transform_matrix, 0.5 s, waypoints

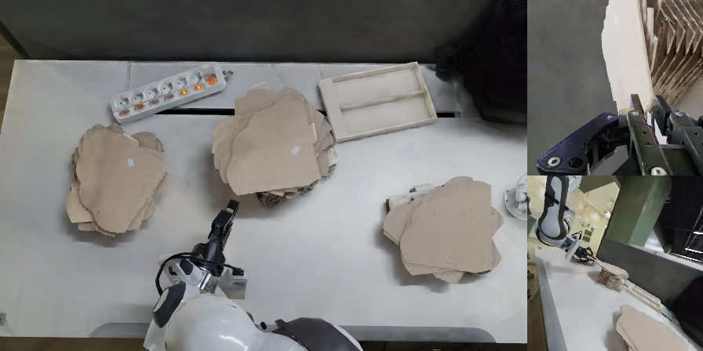R 507 236 157, 89 -37 -25, -23 9 -97, 19. Camera 255 167 1193, 30 0 -95, 0 -100 0
matrix: -0.381 -0.233 0.895 0.507 -0.925 0.094 -0.369 0.236 0.002 -0.968 -0.252 0.157; gripper: 0.019

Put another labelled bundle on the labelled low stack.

matrix: -0.378 -0.115 0.919 0.514 -0.926 0.042 -0.376 0.233 0.004 -0.992 -0.122 0.138
